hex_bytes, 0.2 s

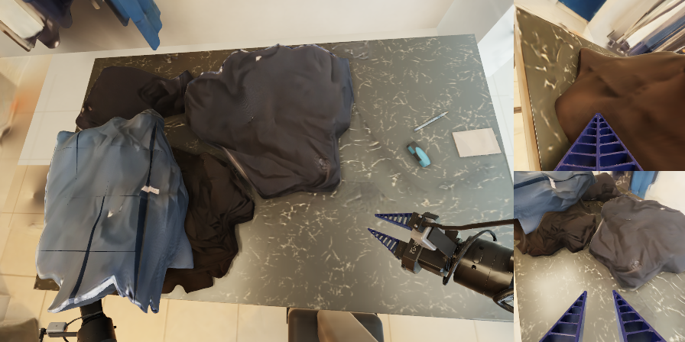R 189 620 59, -73 52 45, 52 0 85, 35. L -663 834 -95, -63 31 71, 35 -71 62, 0. Camera 896, -12 95 29, 99 13 0

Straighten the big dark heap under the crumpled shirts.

800800800800800800A587F680F81D800800800FFF
